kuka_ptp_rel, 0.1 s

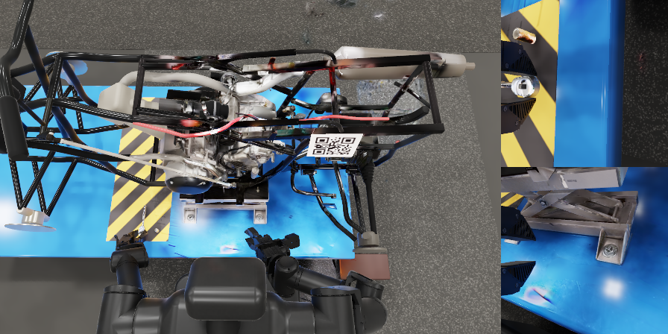R joints -5 -38 68 -109 -142 -42 -20, 283 -49 175, 41 39 -82, -86 -14 -49, 27. L joints 0 11 23 -54 166 -21 24, 314 445 25, 50 -1 -87, 0 100 0, 28. Camera 70 -50 1626, 33 0 -94, 0 -100 0

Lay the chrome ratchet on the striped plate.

R: GRIP(27.5)
L: PTP_REL {A1 -0.12, A2 -0.06, A3 0.03, A4 0.26, A5 0.07, A6 0.19, A7 -0.09}
L: GRIP(0.0)
